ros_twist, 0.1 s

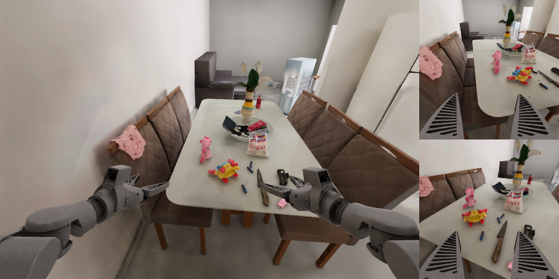R 518 -244 213, 85 26 -46, 29 -96 0, 119. L 521 237 214, 85 -26 -46, -30 -96 0, 119. Base. Camera 52 23 691, 85 -1 -52, 0 -100 1

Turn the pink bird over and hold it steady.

right_twist: {linear: {x: 0.000, y: 0.000, z: 0.000}, angular: {x: 0.00, y: 0.00, z: 0.00}}
right_gripper: {position: 0.119}
left_twist: {linear: {x: 0.000, y: 0.000, z: 0.000}, angular: {x: 0.00, y: 0.00, z: 0.00}}
left_gripper: {position: 0.119}
cmd_vel: {linear: {x: 0.047, y: -0.005}, angular: {z: 0.02}}
